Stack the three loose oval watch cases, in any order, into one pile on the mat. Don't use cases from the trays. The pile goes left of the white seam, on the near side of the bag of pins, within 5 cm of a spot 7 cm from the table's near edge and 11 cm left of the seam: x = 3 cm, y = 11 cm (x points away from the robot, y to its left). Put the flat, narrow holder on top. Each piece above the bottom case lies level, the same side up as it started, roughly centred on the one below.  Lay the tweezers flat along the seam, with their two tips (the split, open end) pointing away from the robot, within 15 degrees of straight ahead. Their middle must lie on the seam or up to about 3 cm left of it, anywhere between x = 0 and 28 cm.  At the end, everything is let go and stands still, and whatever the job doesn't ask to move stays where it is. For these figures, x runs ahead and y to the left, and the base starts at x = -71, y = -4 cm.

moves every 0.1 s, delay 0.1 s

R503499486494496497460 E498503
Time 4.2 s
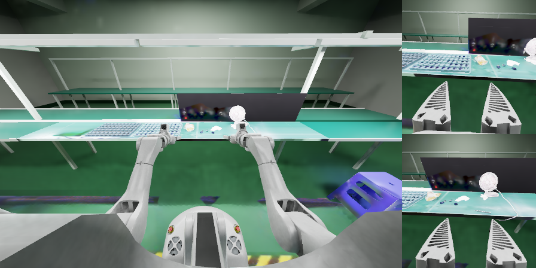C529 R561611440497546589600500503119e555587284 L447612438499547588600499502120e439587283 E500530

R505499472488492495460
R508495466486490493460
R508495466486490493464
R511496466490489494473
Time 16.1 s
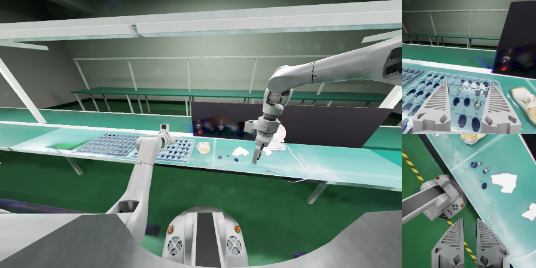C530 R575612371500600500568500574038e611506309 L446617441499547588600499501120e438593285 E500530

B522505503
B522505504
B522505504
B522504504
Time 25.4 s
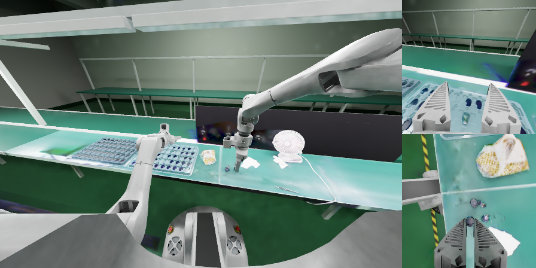C529 R547631375501600500518500598022e590505321 L443613439499547588600499502120e435589284 E500530

R467498503500479501490e487502506
R463499500500479502490
R462500500500479501490
R463499501500479501490
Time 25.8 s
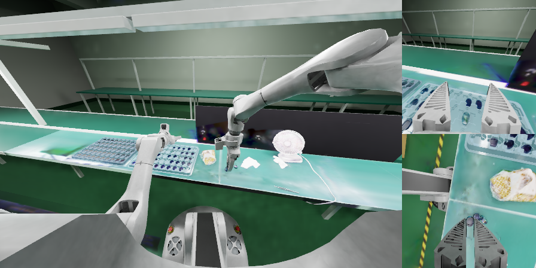C529 R536631376501600500493500600022e584505323 L443613439499547588600499502120e435589284 E500530

R463500501500479501490
R464501501500479501490
R464501500499479501490
R463502500499479501490
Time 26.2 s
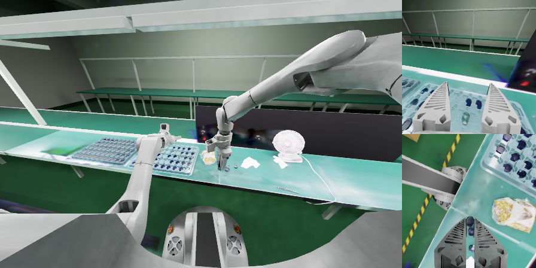C529 R523631377501600500461500592022e576506326 L443613439499547588600499502120e435589284 E500530

R462503500500479501490
R463504498500479501490e483514505
R465504498499480501490e484516504
R477505497498488501490
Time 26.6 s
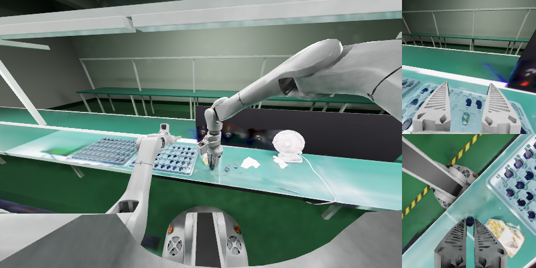C529 R512632378501600501440500580022e570509327 L443613439499547588600499502120e435589284 E500530

R480506497499489502490
R480506498500487502490
R480505498499488501490
R484503498499492501490
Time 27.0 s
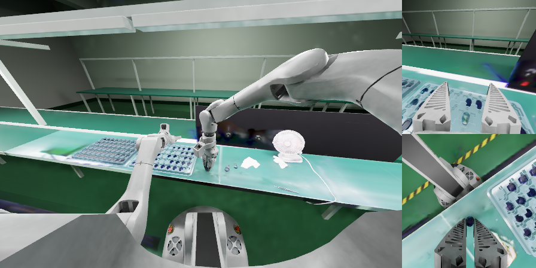C529 R507634378501600500428500570022e566512328 L443613439499547588600499502120e435589284 E500530

R487505498500490501490
R489506498500488501490
R490506497499489501490
R493506497499491501490
